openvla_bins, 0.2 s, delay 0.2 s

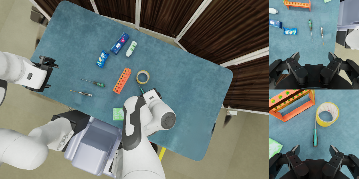R 77 51 792, -16 -21 96, 88 -47 5, 85. L -373 -61 565, 0 1 100, -40 92 -1, 85. Camera 888, 1 -5 -100

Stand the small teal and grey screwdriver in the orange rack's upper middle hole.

127 127 138 127 128 128 156 128 128 128 128 128 128 255
